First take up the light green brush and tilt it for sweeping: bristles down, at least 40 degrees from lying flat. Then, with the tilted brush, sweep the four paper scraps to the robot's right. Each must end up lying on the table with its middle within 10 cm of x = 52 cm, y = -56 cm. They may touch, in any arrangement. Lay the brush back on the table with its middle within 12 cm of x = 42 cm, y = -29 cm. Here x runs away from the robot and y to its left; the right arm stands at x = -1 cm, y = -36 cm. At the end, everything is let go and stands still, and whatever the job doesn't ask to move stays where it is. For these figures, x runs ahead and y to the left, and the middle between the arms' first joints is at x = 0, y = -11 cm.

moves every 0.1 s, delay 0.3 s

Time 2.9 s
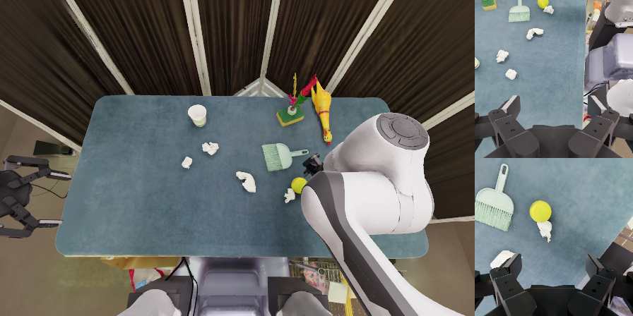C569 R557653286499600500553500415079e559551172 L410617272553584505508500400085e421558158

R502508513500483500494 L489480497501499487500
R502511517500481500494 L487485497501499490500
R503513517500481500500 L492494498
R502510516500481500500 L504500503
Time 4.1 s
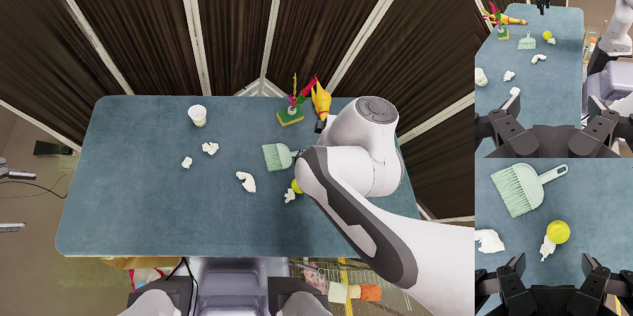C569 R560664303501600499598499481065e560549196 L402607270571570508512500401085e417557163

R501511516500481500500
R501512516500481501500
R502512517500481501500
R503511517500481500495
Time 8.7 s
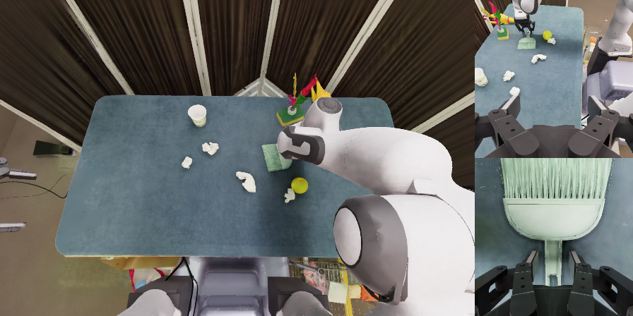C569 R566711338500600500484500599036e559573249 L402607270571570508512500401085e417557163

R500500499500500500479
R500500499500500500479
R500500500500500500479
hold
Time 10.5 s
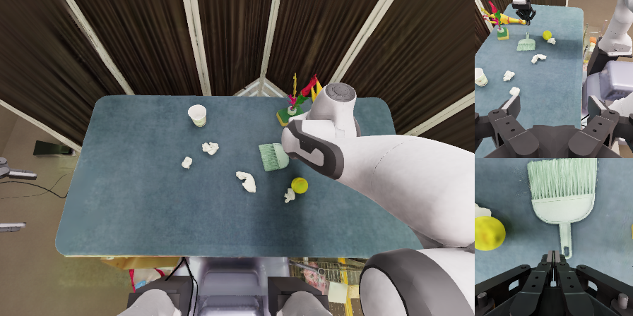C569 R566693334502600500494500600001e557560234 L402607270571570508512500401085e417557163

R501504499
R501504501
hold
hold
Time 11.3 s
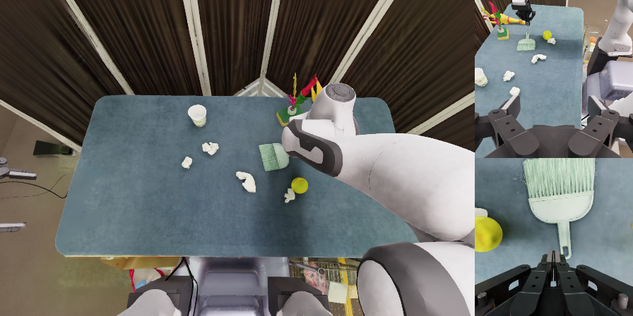C569 R565690333504600501495500600001e557561235 L402607270571570508512500401085e417557163

R493522510499494502538
R492529513500494502535
R495525511500495502526
R496516506500496502517
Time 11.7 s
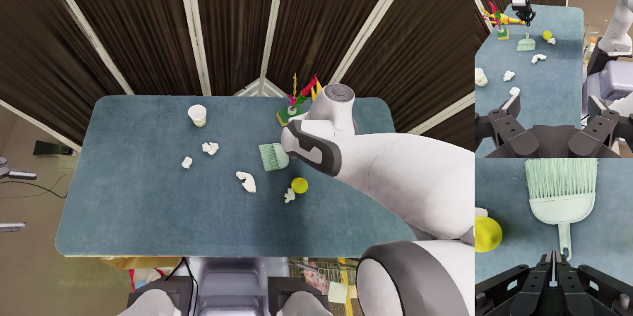C569 R564694334503600500490500600013e557563237 L402607270571570508512500401085e417557163

R497509504500498501508
R499509504
R499510502
R500511501
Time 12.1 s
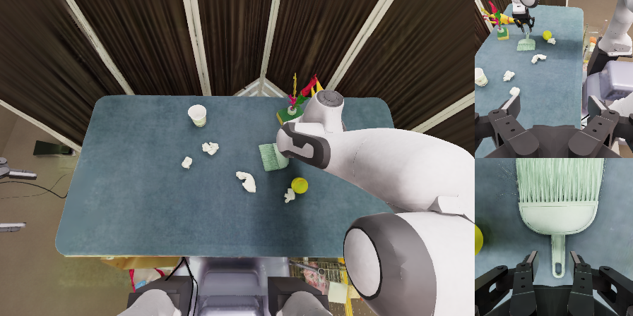C569 R562702337501600500485500599039e558567244 L402607270571570508512500401085e417557163

R500509502500499500500
R500507502
R500507502e507504504
R500508502e507504504
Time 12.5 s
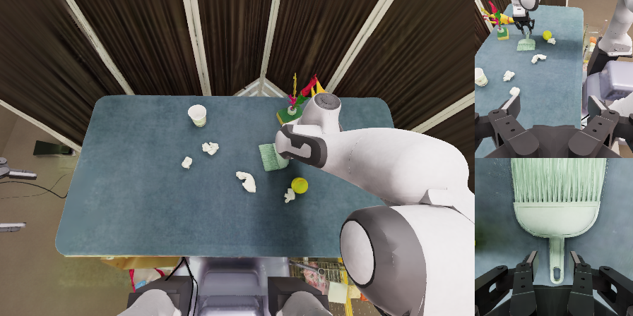C569 R562706337501600500484501599039e559569246 L402607270571570508512500401085e417557163

R501506502
R500503502
R499500502
hold
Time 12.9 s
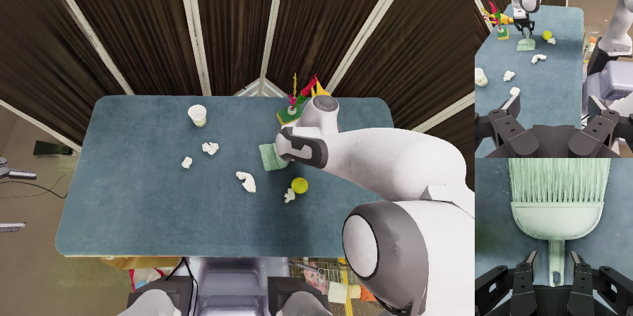C569 R562708337501600499484501599039e560571247 L402607270571570508512500401085e417557163

hold
hold
hold
R501503501
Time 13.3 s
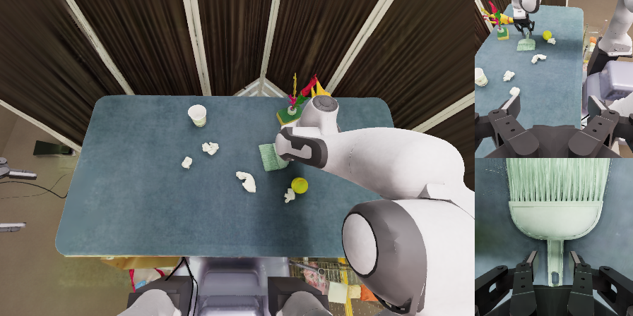C569 R562708337501600500484501599039e560571248 L402607270571570508512500401085e417557163

R502506502501500501500
R503507503
R502507502
R500505501
R498504501
R499504500
R499503500
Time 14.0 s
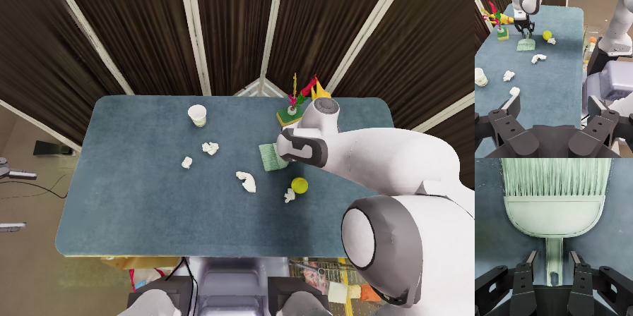C569 R563711338500600500484500599039e561573249 L402607270571570508512500401085e417557163

R499503500
R499502501
R500502501e506502501
R500503501e506502502
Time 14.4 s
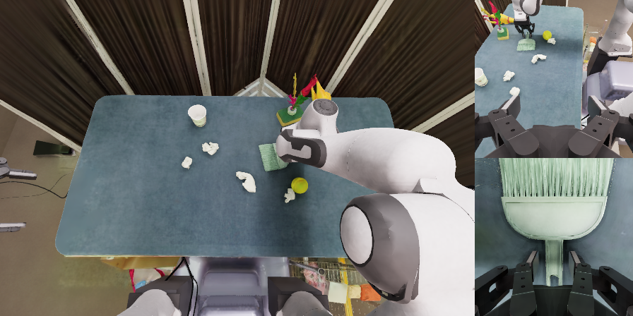C569 R563713338500600500484500599039e561573250 L402607270571570508512500401085e417557163

R500504500
R500500500
hold
hold
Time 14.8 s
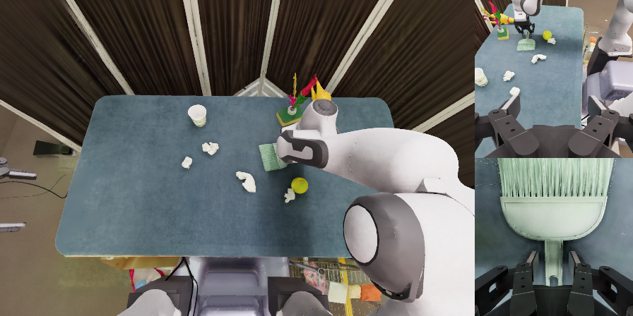C569 R563713338500600500484499599039e562573250 L402607270571570508512500401085e417557163

hold
R500499500
R500498500
R500498500499499500461
R500498500499500500461
R500498500499500500464
R500499500500500500474
R500500499500500500479
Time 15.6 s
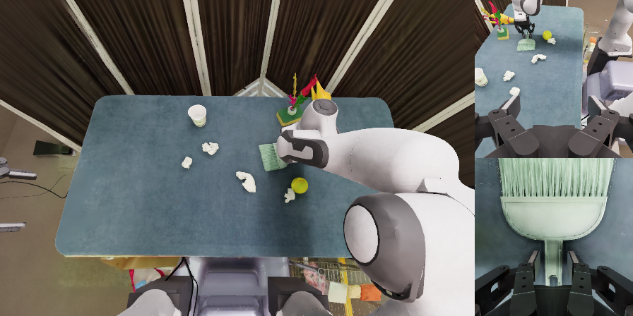C569 R563712338500600500483500599026e562573250 L402607270571570508512500401085e417557163

R500500499500500500479
R500500499500500500479
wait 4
R500488500
R500477500
R499462496500503499490
R498457491500506499490
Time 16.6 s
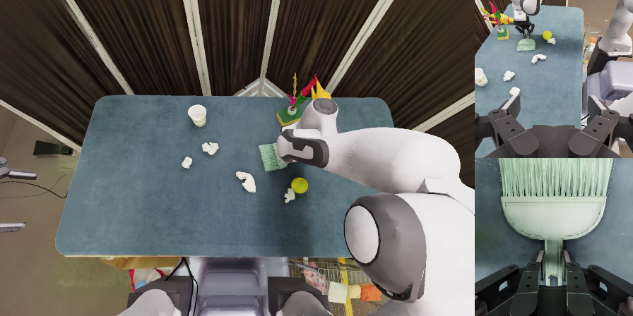C569 R563712338500600500483500599020e562572248 L402607270571570508512500401085e417557163

R497458484500508497490
R497460480500509495490
R498464475500509493490
R498466473500509493490
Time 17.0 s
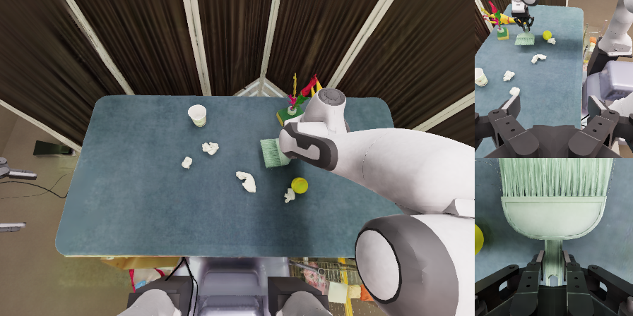C569 R562695335502600500491500600020e560564239 L402607270571570508512500401085e417557163

R499480483500506496490
R500493495
R501504503
R501503503
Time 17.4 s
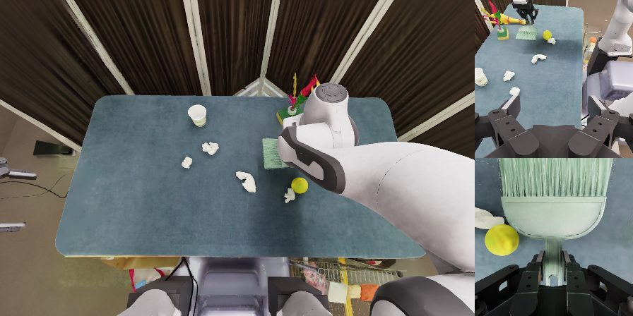C569 R561682325510599500502500600020e557557228 L402607270571570508512500401085e417557163

R499498503
R499498502
hold
hold
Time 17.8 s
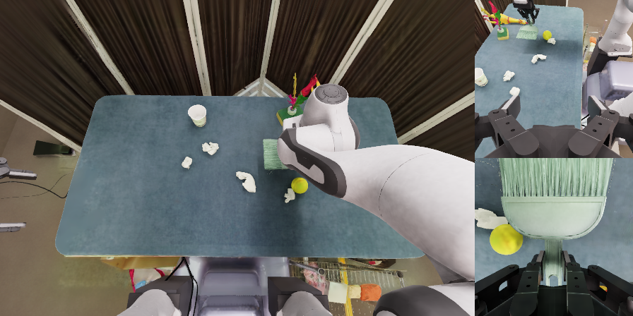C569 R561683326510599500503500600020e556556227 L402607270571570508512500401085e417557163

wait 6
R504496488500503496490
R507492475500507492490
R508488465500509489490
R506487465500509490490
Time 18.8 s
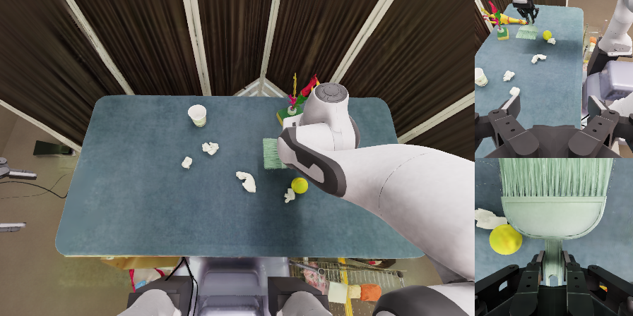C569 R562682325511599499505501600020e556556224 L402607270571570508512500401085e417557163

R507489467499509490490
R507490467499509489490
R505489466499509489490
R504489466499509489490
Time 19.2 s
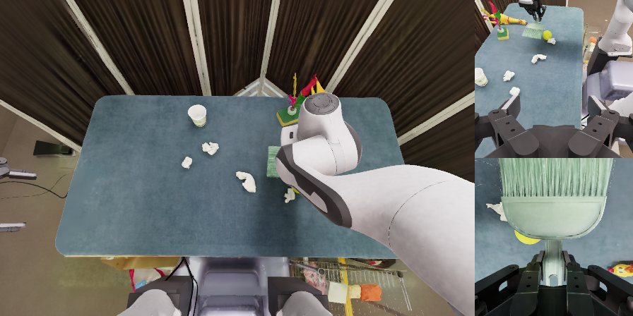C569 R564677311525597495518501598020e555552215 L402607270571570508512500401085e417557163

R504488467498510489490
R504489467497510489490
R502489467496510489490
R502489466496511488490
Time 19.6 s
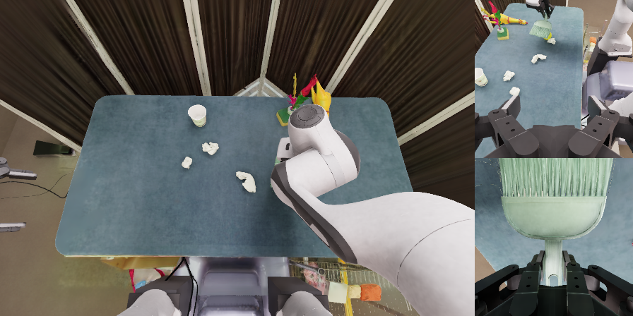C569 R566673297538592487532500595020e553550206 L402607270571570508512500401085e417557163

R502490466496511488490
R500491466495511488490
R500493466494512488490
R499495466493513488490
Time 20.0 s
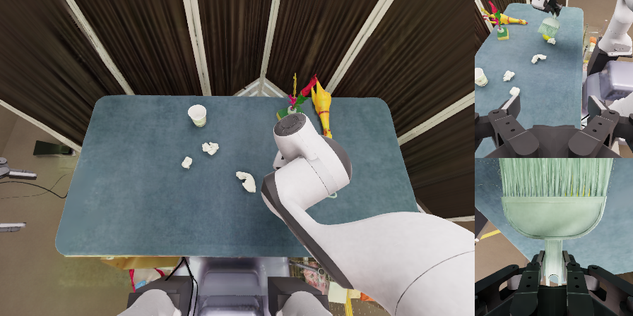C569 R566669283549583474547500588020e552549201 L402607270571570508512500401085e417557163

R498500469492513488490
R497503472491514488490
R494511479491514488490
R492516486491513489490
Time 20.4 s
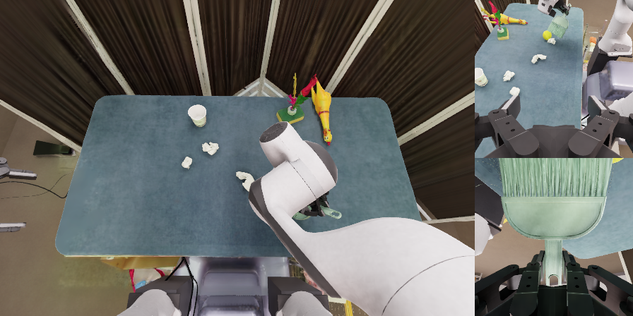C569 R566666268556571456562500578020e551550204 L402607270571570508512500401085e417557163

R494526495494508493490
R497531500497503497490
R496528506
R494523509
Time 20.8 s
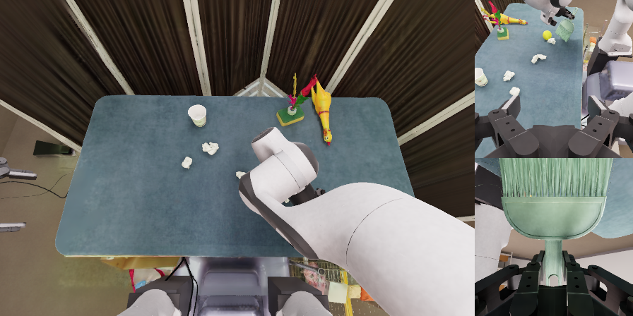C569 R563673261555556438575500566020e550553217 L402607270571570508512500401085e417557163

R489513514
R487505516
R485499515501502500490
R484499514500504500490
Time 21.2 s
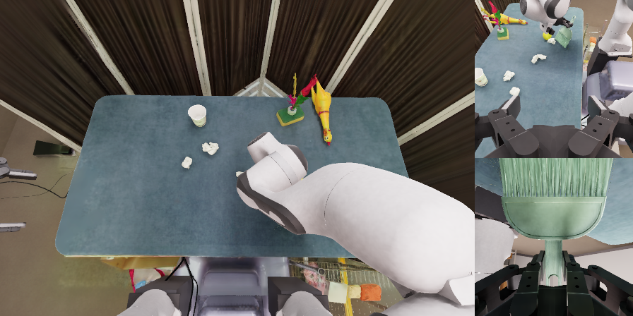C569 R561682264555556437575500566020e549557227 L402607270571570508512500401085e417557163

R483501511500509500490
R482501510500513499490
R480500511500517500490
R480499512500519500490
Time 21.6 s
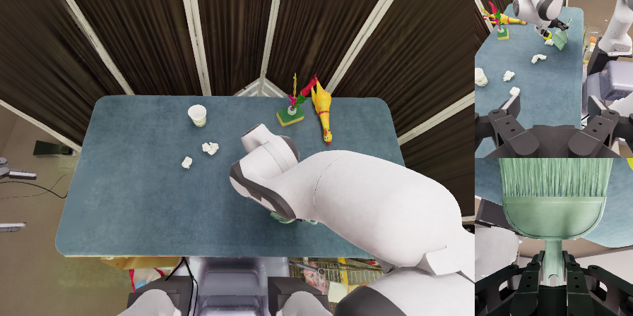C569 R554682270551556435579500561020e548560233 L402607270571570508512500401085e417557163

R480501513499520500490
R482501513499519500490
R483501514500520500490
R484500515500520500490
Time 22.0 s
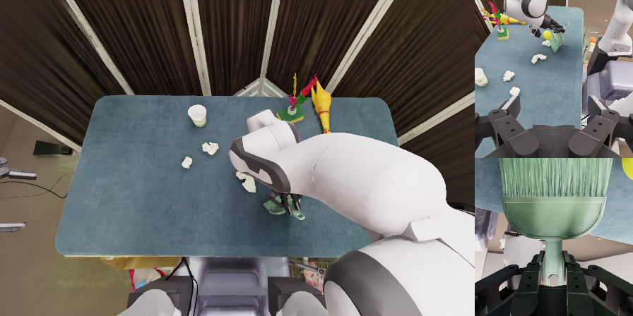C569 R546682274532556424592500538020e549565240 L402607270571570508512500401085e417557163

R485499516499520500490
R485501518499519499490
R487501519500519499490
R488500519500520500490
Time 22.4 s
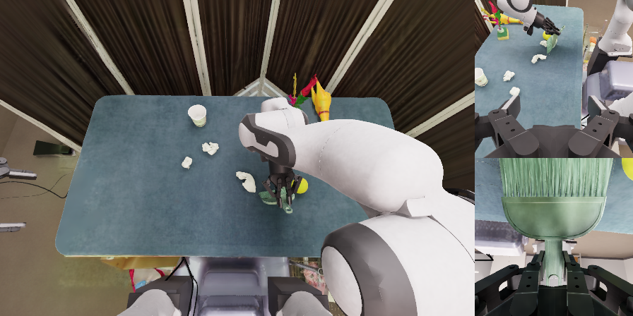C569 R539682281508556418600500510020e551569245 L402607270571570508512500401085e417557163

R490500520500520500490
R492501522500520500490
R493501523500519500490
R494501524500520500490
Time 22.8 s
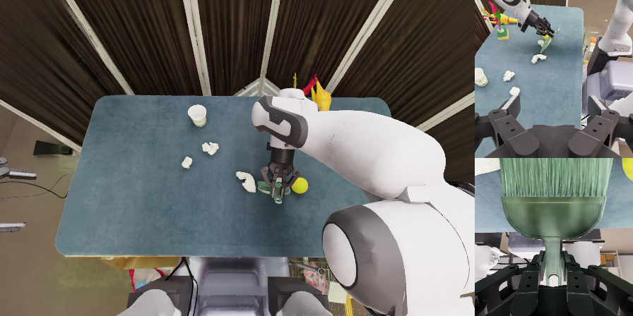C569 R534682289484556419598499481020e554572249 L402607270571570508512500401085e417557163

R497501524500520500490
R498502524500520500490
R500501524500520500490
R501501524500520500490
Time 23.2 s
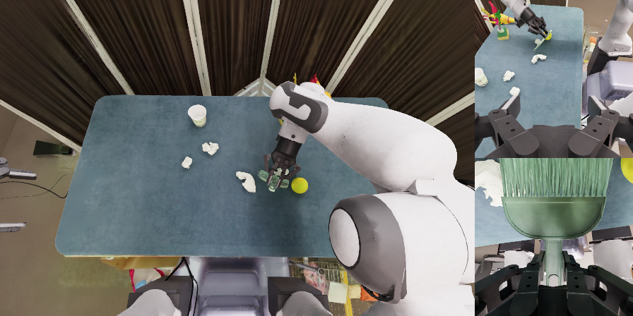C569 R532682299462556427589500454020e558574251 L402607270571570508512500401085e417557163

R504501524500520500490
R505502523499520500490
R507502522500520500490
R508502521500519500490
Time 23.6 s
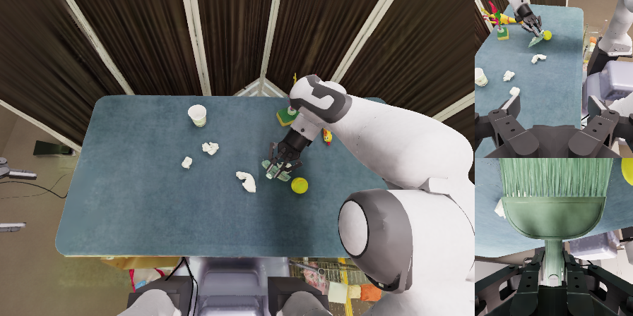C569 R533682309442556441572500430020e562575251 L402607270571570508512500401085e417557163

R510501520500520500490
R511500519500520500490
R513500518500520500490
R514500517500520500490
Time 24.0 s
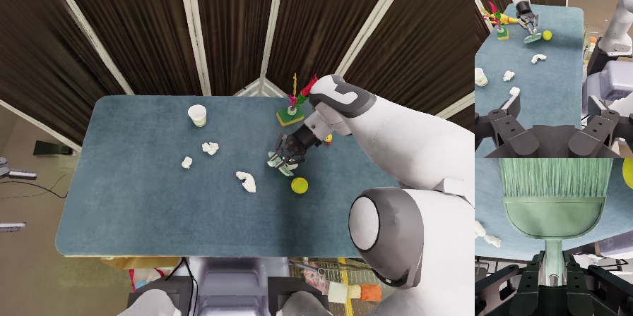C569 R536683318428556459549500413020e566574250 L402607270571570508512500401085e417557163

R515501516500520499490
R517501515500520499490
R518500513500520500490
R519500513500520500490
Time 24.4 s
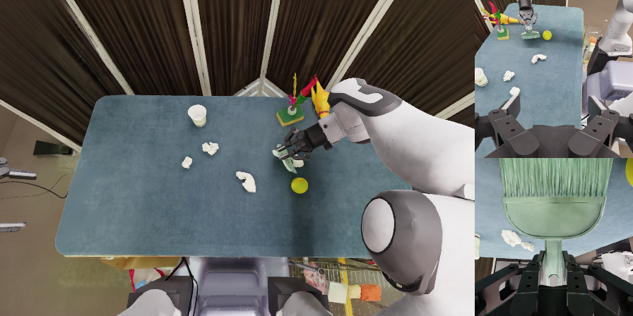C569 R543682326419556482521500402020e569572247 L402607270571570508512500401085e417557163

R521501510500520500490
R521501509500520500490
R526501504500517500490
R531501500499514499490
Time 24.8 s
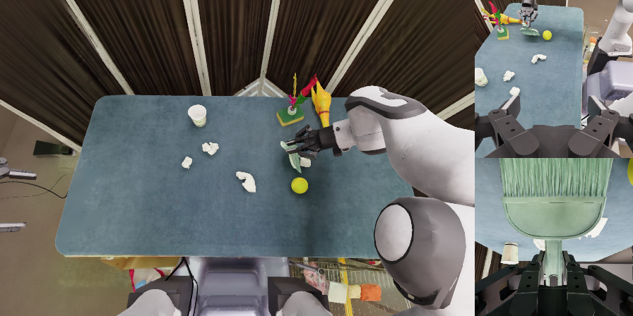C569 R551682332417556506493500400020e571569243 L402607270571570508512500401085e417557163

R534500496499508500490
R533500492
R533501490
R534502491
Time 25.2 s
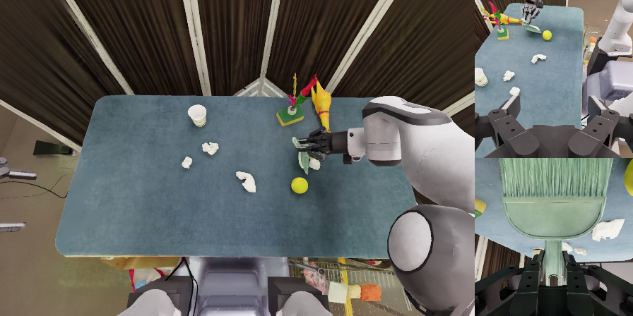C569 R563682333420556522473500404020e573567240 L402607270571570508512500401085e417557163

R534501491
R533501491
R524501494
R514501496
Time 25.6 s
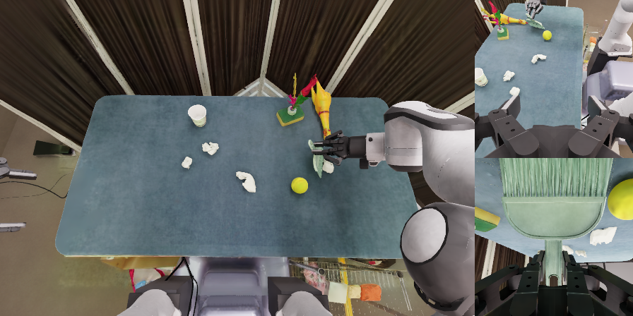C569 R577682329420556523472500404020e577568239 L402607270571570508512500401085e417557163

R490496501
R475491505
R470474506
R476462505
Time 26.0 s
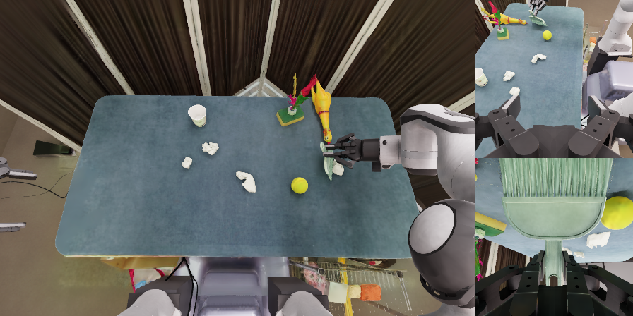C569 R583682327420555522473499404020e578568238 L402607270571570508512500401085e417557163

R487451498500495499490
R490452492500489500490
R492456490499483500490
R493458490499481500490
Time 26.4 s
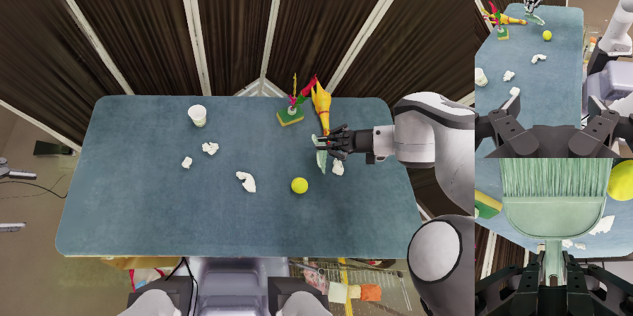C569 R572667330420556521476501403020e574563234 L402607270571570508512500401085e417557163

R497476494498489499490
R500494498498498499490
R502507498
R501504498
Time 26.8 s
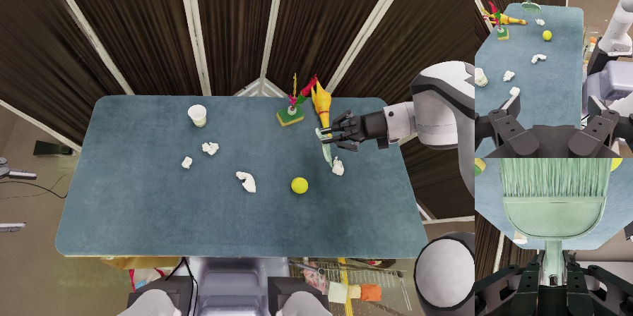C569 R568649327417556502498500400020e572561231 L402607270571570508512500401085e417557163

hold
hold
hold
hold
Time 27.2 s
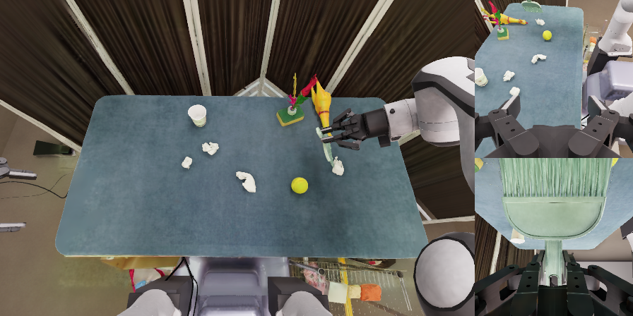C569 R569651326417556502497500400020e572561231 L402607270571570508512500401085e417557163

hold
hold
R486501500
R473502500
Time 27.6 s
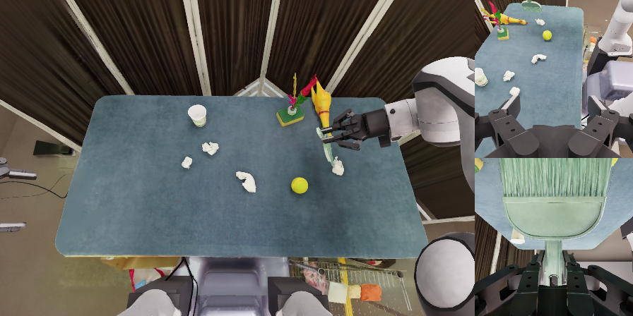C569 R569651326417556502497499400020e572560230 L402607270571570508512500401085e417557163

R462502501
R463501501
R466501500
R466502499
R464502500
